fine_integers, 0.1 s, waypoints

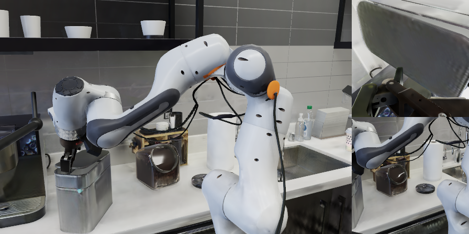R 400 396 245, 60 3 -80, -75 36 -55, 83. Camera -591 382 617, 92 -32 -23, -33 -94 0
39985,39562,24538,-14601,21033,-4548,8320

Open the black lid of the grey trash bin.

38610,39378,24248,-14305,20267,-4160,8320
